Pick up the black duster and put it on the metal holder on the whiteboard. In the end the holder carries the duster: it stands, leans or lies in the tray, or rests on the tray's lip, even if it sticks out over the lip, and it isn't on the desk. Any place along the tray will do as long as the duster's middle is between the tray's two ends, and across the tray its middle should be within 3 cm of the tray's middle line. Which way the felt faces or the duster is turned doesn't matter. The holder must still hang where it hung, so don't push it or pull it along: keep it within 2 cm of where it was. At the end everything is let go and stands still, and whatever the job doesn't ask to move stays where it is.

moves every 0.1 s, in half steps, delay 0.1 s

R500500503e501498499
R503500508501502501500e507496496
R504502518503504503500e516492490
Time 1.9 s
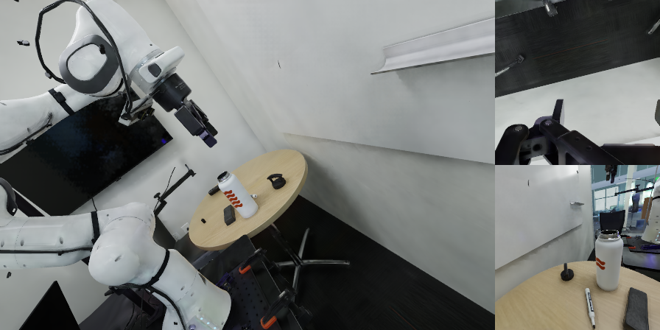C519 R458528384511599502488499599087e337475348

R507504535504506504500e527486485
R510504552508510506500e541478476
R514502568510514507500e555472471
R517504582513516510500e568466469
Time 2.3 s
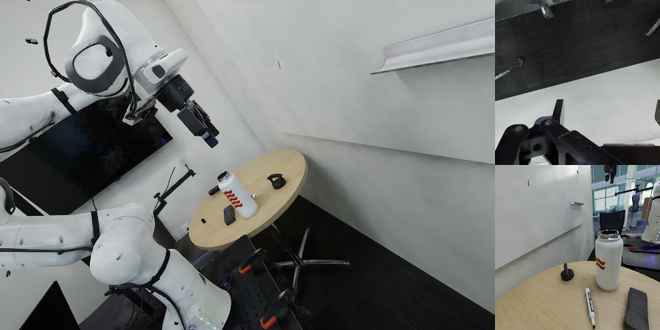C519 R458529389509600502491499600087e341474346

R518506595513520513500e581462471
R517510608514522514500e593458475
R515514617513524518500e603458482
R511518627511528520500e610458489
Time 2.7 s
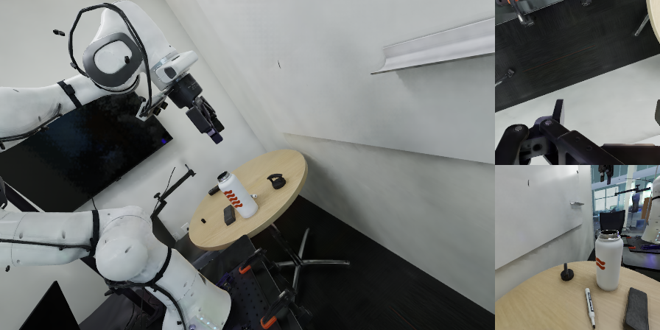C519 R459531402504600506500494600087e351469342

R505522636507530521500e617458502
R497528644506532523500e622460515
R488534653503536523500e621464529
R480540658497538523500e620468544
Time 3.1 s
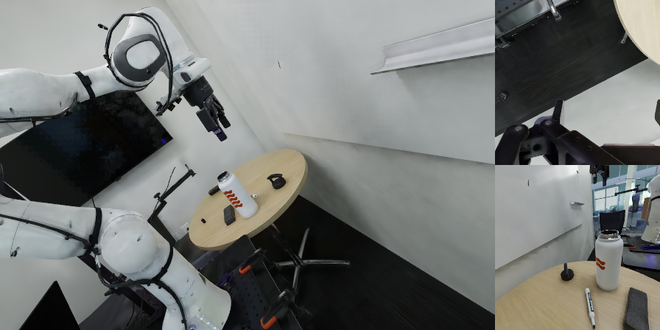C519 R458536421495599509514492599087e366464342

R470546660494540523500e617472558
R460550664490540521500e611476575
R450556665487542518500e601482591
R440562664484544515500e589488604
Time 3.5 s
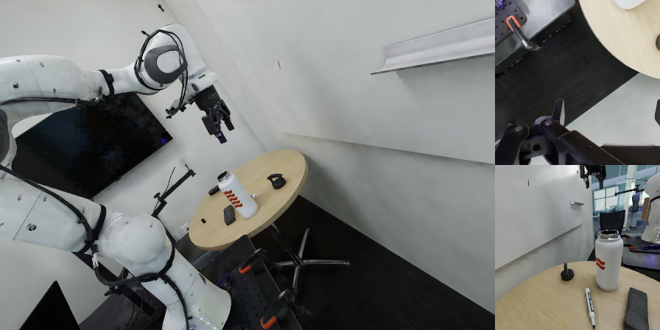C519 R451544443487599506532499595087e380461350

R429568661482544513500e574496615
R416574657479544510500e559502622
R407576651477546506500e542508627
R400580644477546500500e523514632
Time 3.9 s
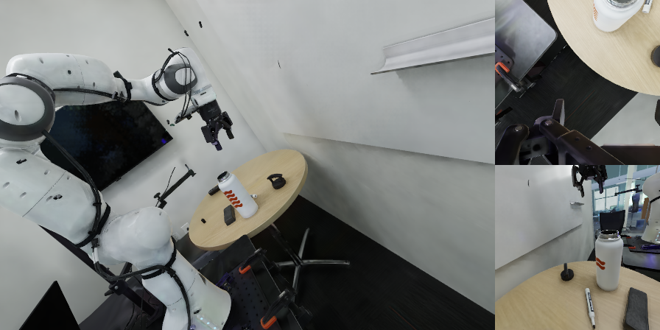C519 R437555465482598498550510586087e389460365

R392582635477544494500e507520632
R386582627477544491500e491526627
R378582618480542489500e478530623
R376580608482540487500e463534616
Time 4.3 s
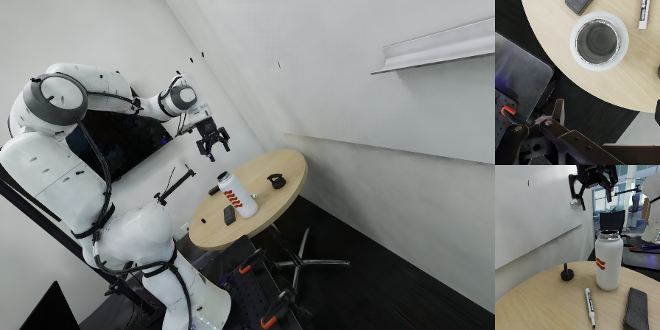C519 R419568482485598489566518573087e389463382

R375578598486540483500e446538607
R374576591487538479500e433540600
R379572580490536479500e427542589
R387566570493534479500e426542576
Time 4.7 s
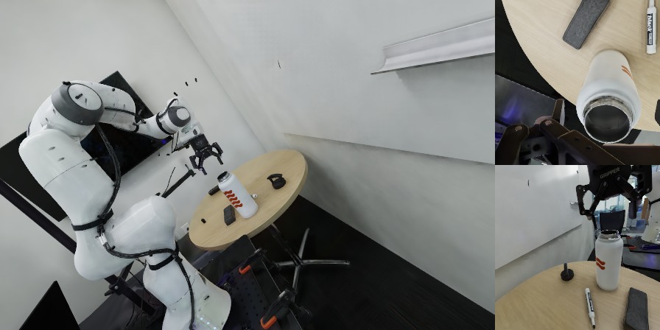C519 R399580494492598483578516560087e382467395

R397560560496532479500e426542565
R404554553499528479500e428540552
R411546546500526480500e429538542
R419540541503522483500e435534534
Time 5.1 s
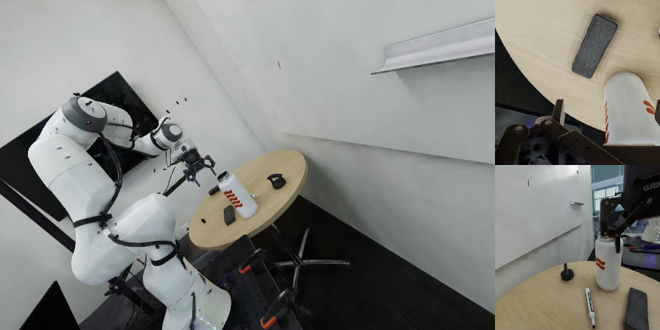C519 R382589500501598481586509550087e372473404

R431534535504520484500e443530525
R445526529504516487500e453526518
R459518524504514490500e463520514
R474510520506512494500e475514508
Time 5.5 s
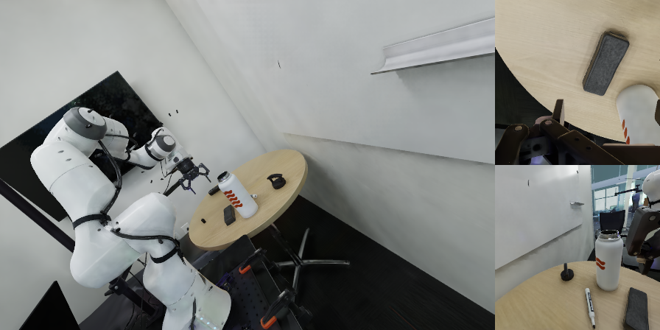C519 R372594503508598481590502544087e365476407

R487502516504510499500e484508504
R494498511504508501500
R497496511504506501500
R496496510504506501500
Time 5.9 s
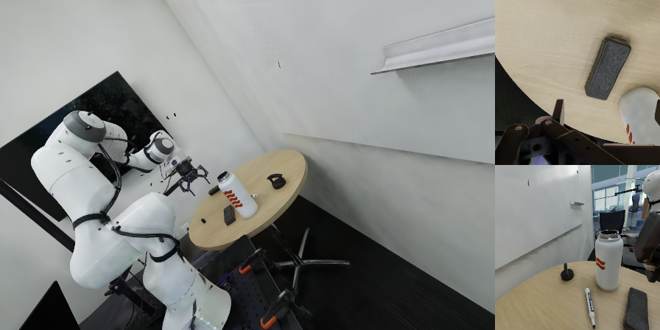C519 R372595504509598481590500543087e363478408

R494496508504506501500
R493496507503506503500
R494498506
R497500506
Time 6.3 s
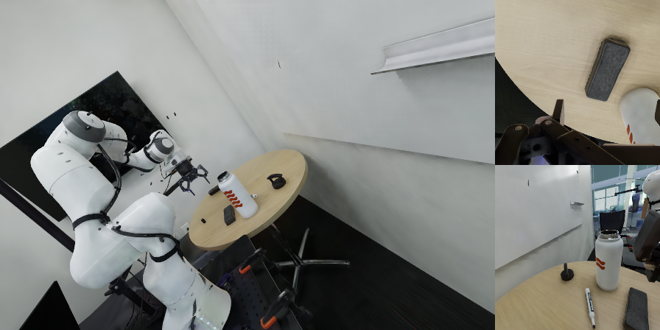C519 R371594505508598482591500541087e363478408

hold
hold
hold
hold
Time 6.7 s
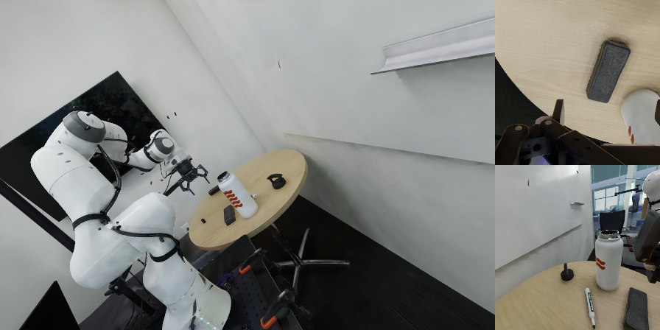C519 R371594505507598482592500540087e362478408

hold
hold
hold
R503510497499502499489
R507522496499504499489
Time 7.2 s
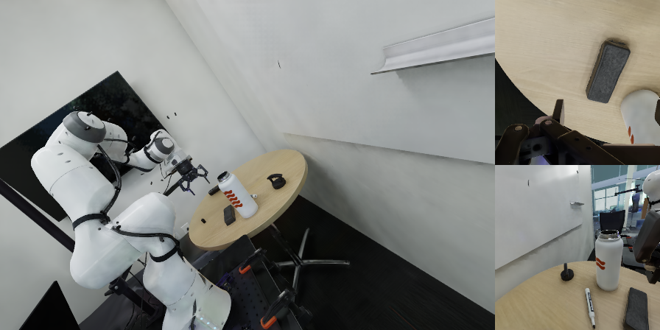C519 R371595505507598482592500540084e362478408

R516550493494510497492
R524574490493514496500
R524566493494512497500e470536530
R528574494494514497500e467544535
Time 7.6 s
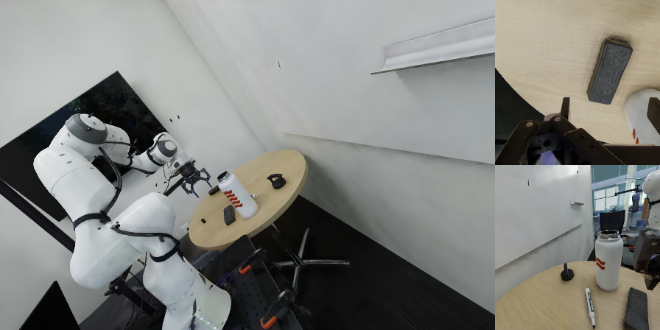C519 R373602504508598479594500535076e360481411

R528578494493516499500
R520562497494510497500
R523568497493510499500
R525576497493514499500
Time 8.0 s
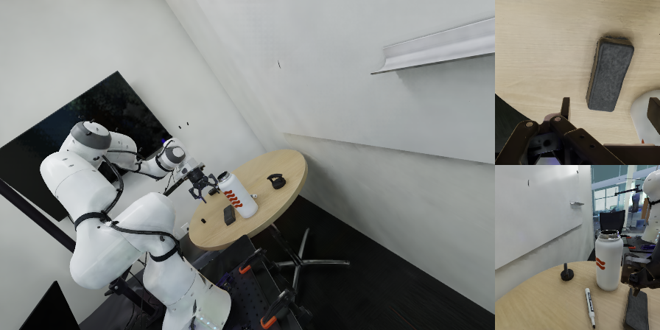C519 R376612502507597476596500527076e356487416

R523562500493512499500e476552532
R525570497493514499500e474560537
R524570496493514499500
R518564493492510500500
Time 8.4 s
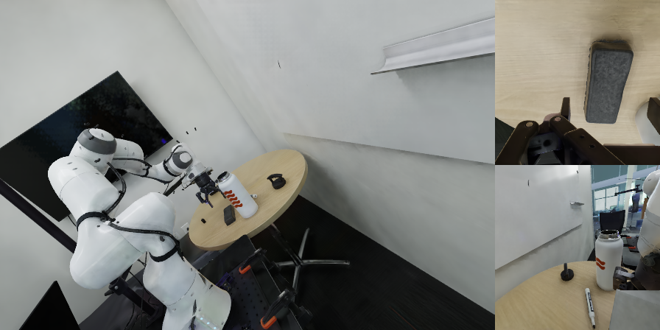C519 R379622502505596473598499518076e353494420

R514558489492504500500
R509550489493502501500e479544518
R507542490e480538514
R507534490
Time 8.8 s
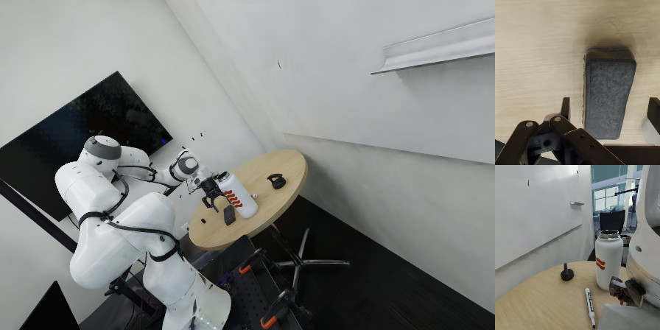C519 R381630501505595471599499514076e351500423

R504528487
R501522487497496503500
R501520490497496503500e483520503
R501518490499494504500e482520501
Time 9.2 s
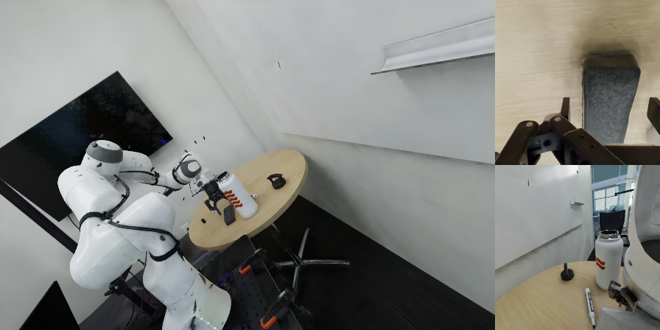C519 R381634500505595470599499513076e348504424

R503520489497494503500
R503520486497494503500
R503514486497494503500
R503508489497494503500
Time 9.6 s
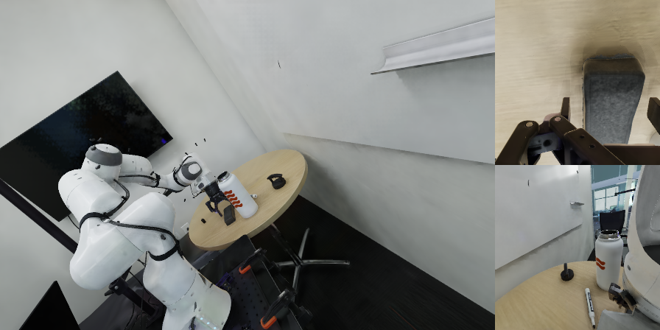C519 R381637499505595470599498513076e347506424

R503504492497494503500
R501502493499494504500
R501502493499494504500
R501502493499494504500
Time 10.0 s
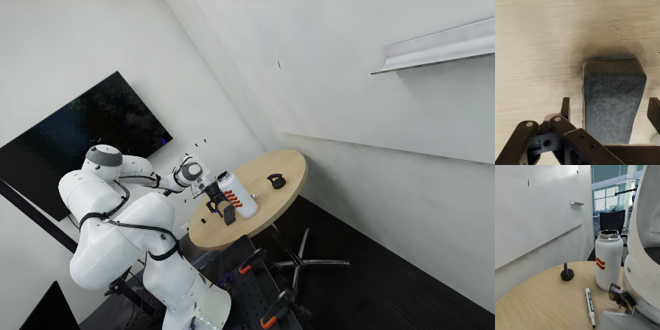C519 R381637499506595470599499514076e346506424

R501502493
R501502493
R501502493
R501500493
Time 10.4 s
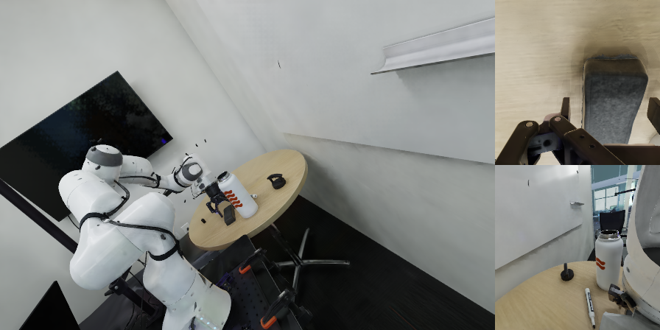C519 R381637499505595470599500516076e346506424

R500500494
hold
hold
hold
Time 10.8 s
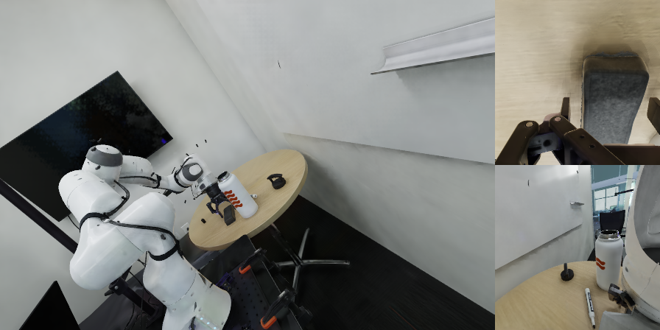C519 R382637498505595470599500516076e346506424

hold
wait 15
R497498500500500500460
R496494499500500500460
R496494499500500500460
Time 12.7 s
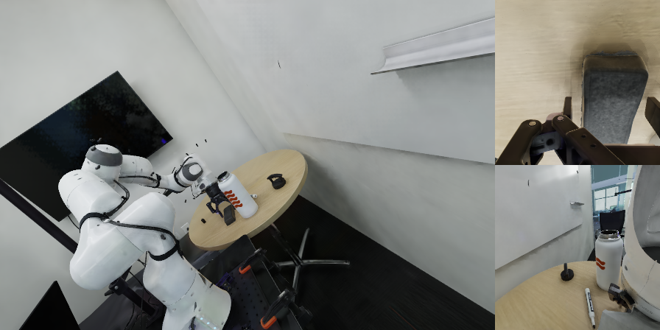C519 R382637498505595470599500516062e346506424

R496494499499500499460
R497496497499500499460
R499498499499500499460
R500500497499500499460
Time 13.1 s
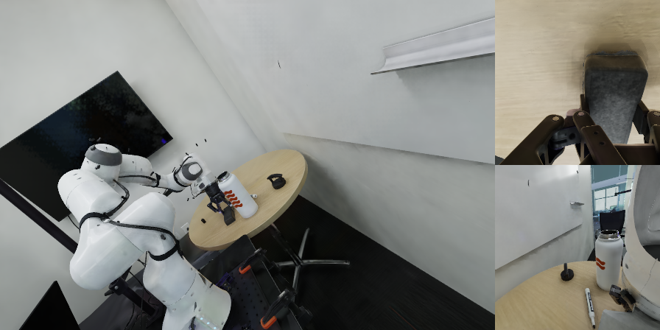C519 R381636499504595470599500516044e347505424

R500500497499500499460
R497486497
R496472499
R490432501e485476476
R489396503e483460463
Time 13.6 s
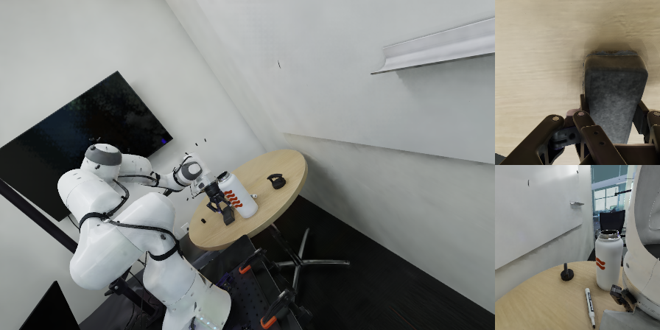C519 R380635499503595470599502515044e346504423

R492360500
R492340494
R501332482
R509328472500502494490
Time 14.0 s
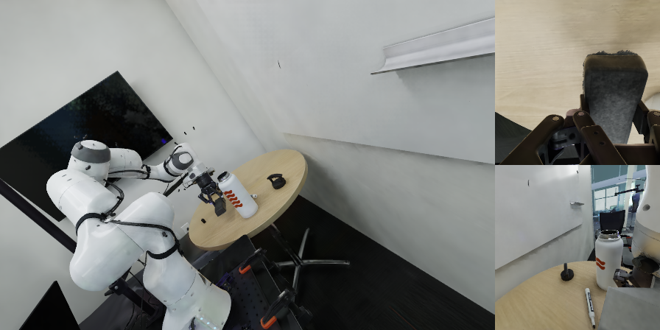C519 R379614500503595470599502516044e346496417

R514330463500502492490e502420422
R516332462500502489490e499428419
R523338455501500487490
R531344452503498483490
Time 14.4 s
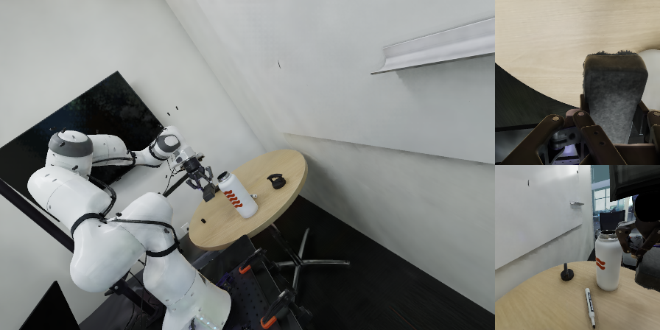C519 R382589495506595470599500517044e347485406

R547354442504498482490
R560362432504498482490e502442405
R575378423506498483490e495452404
R587392417506498483490
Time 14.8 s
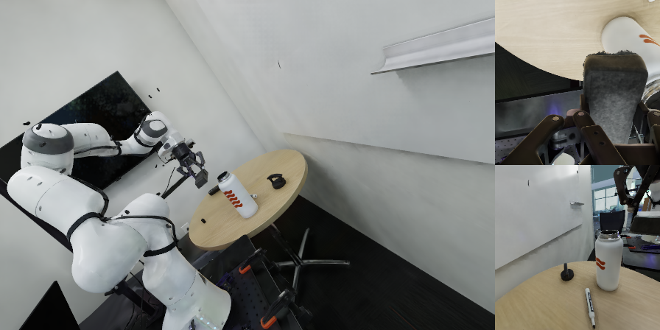C519 R391569486513595471598492517044e348476395

R587416425506494483490
R579436435504492484490e458500438
R574446447506492486490e445516453
R558454468507492484490
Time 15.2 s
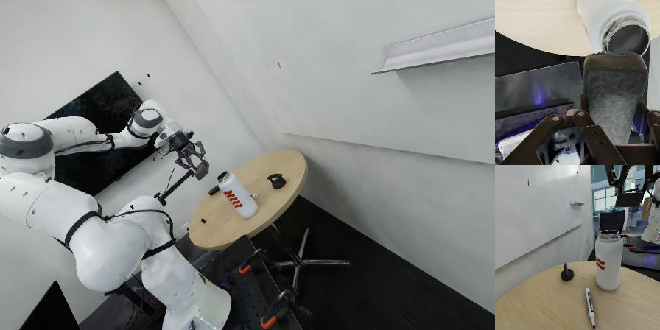C519 R404562473516594470598489517044e346473386

R560448472509492480490
R561444473510492479490e417546476
R569440471511490477490e411554478
R559442483513492479490
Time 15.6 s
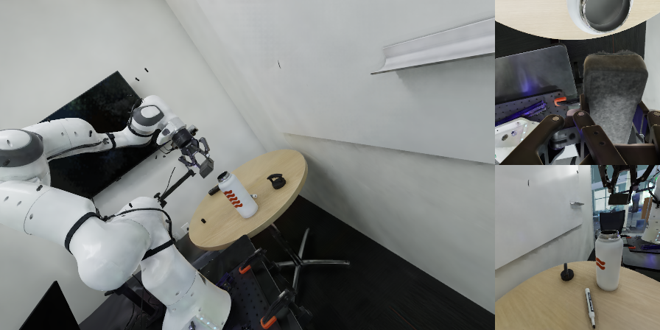C519 R413559465518593469597487518044e342475383

R561440482514492477490
R561438482514490477490e415566491
R568436478517490477490e415570494
R558440488516490479490
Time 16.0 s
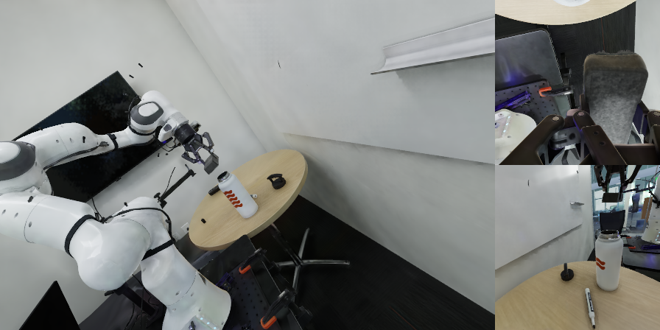C519 R422556457522593470597483519044e335479382

R567436485516490476490
R571434483514490475490e432572511
R578430479516490476490e436572515
R567434488514490477490
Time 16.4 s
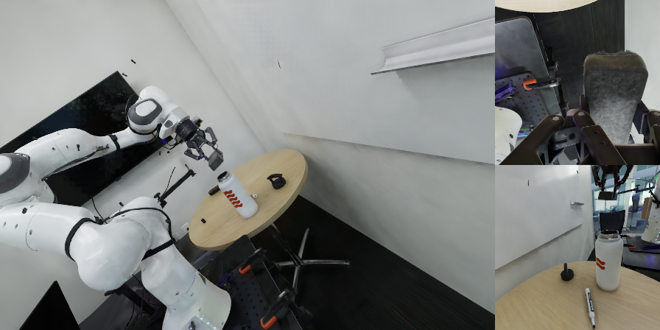C519 R430553450526593472596479519044e330484383

R569432485513490476490
R569430485511490475490e453564521
R576428481513490476490e457562522
R568428486511490475490
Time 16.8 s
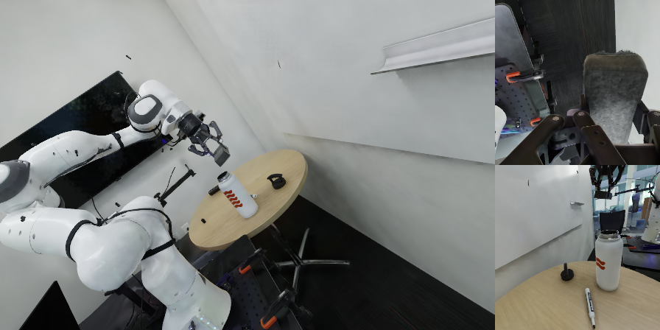C519 R439550444528593474595477520044e327488385

R572424482511490472490
R572422479510490470490
R575422476510488470490e466558528
R562426486510490473490e469556528
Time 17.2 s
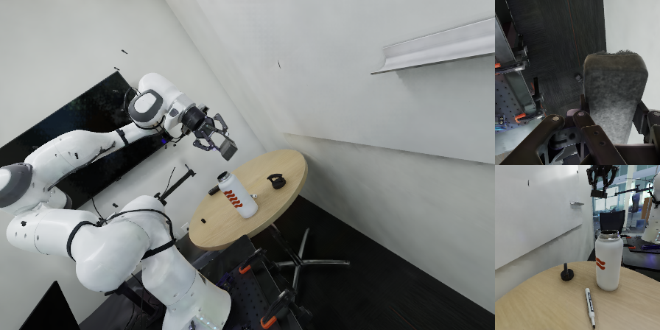C519 R450547436533591476594472520044e326491389

R567424485510490473490
R572420482510490473490
R579418478510488473490
R565424486510488476490
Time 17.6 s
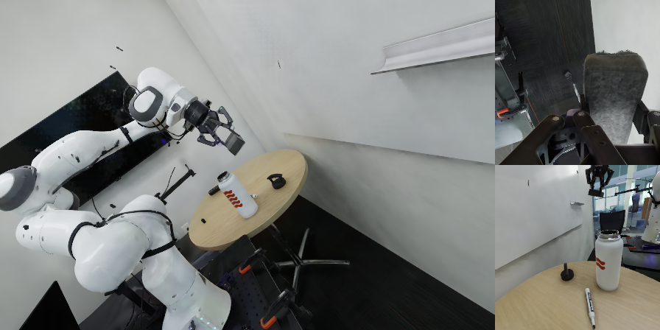C519 R459543429537590477592467520044e326493392

R567422485510488476490e497516517
R569420485510488476490e501510518
R579416481509488475490
R568420489509490477490
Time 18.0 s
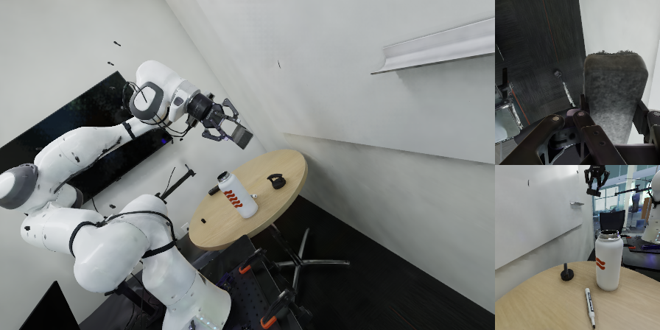C519 R468540422541589480590463521044e327493394

R569420488509490477490
R572418488509488477490
R582416483510488476490
R571420492510488479490
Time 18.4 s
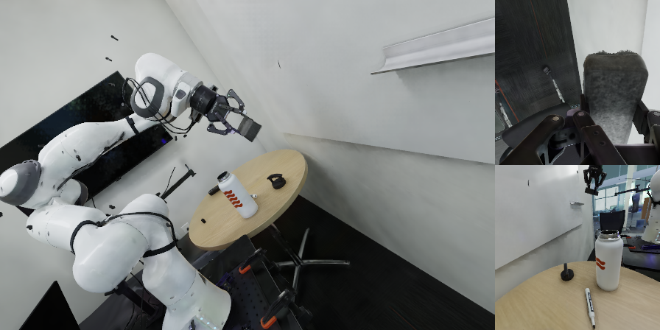C519 R477536415546587480588458521044e330491397

R574420489510488479490
R579418486509488477490
R588412481509488477490
R575418488507488479490
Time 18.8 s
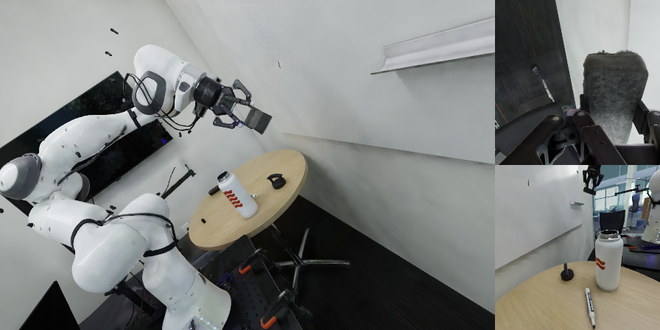C519 R485533408549585483586455522044e335488398

R578416485507488479490
R582410486506488477490
R589404479507488476490
R578408488506490477490
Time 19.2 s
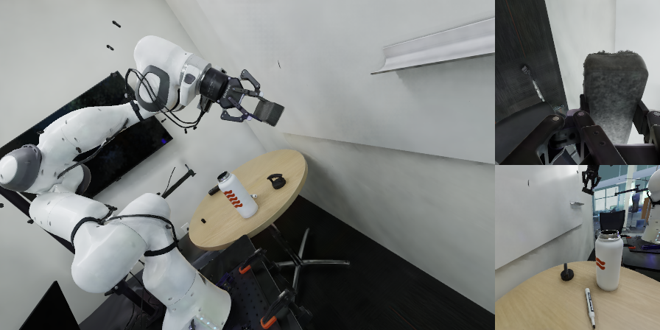C519 R494531401552584485584451522044e341483399

R582404486506490477490
R588400483506490477490
R596396478504488476490
R585400483504490476490
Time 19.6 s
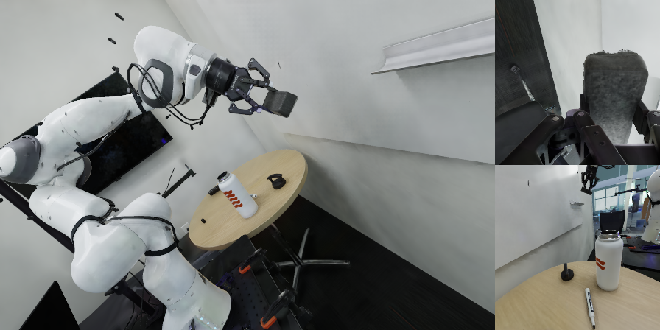C519 R503528395555582488582448522044e347478398

R588400481504490476490
R591396478504490476490
R596392472503490475490
R585394481502490476490
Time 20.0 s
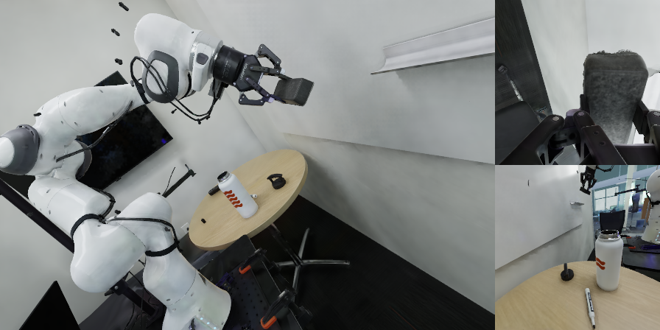C519 R512525388559580491580444521044e355473396

R589394476502490476490
R592392474502490476490
R598388465500490475490
R588392472500492477490
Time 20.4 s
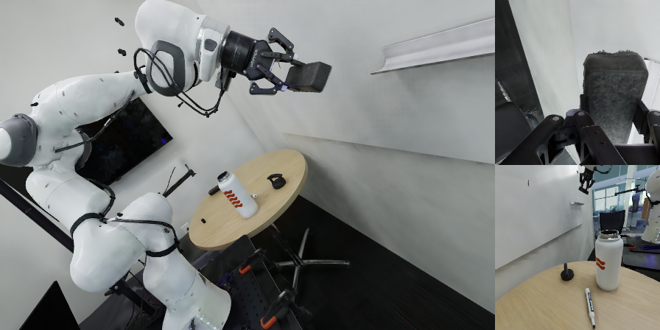C519 R521522382562579494578441521044e363469393

R589390468499492479490
R593388466497492477490
R601382459497494477490
R588388466497494477490
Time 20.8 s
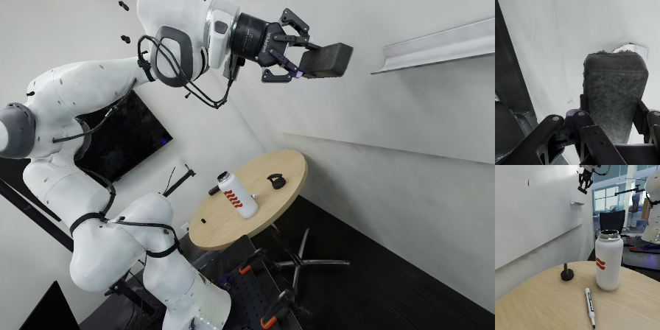C519 R530519376563577495576439521044e372465388

R591386464496494479490
R594386461496494479490
R596382458496494479490
R589386465494494480490
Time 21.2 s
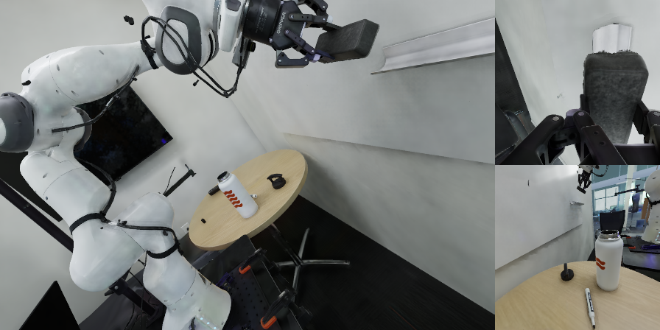C519 R539515368564577497575438521044e380462382

R585388469494494480490
R578390476494494480490
R569392482493496482490
R562394483493496482490
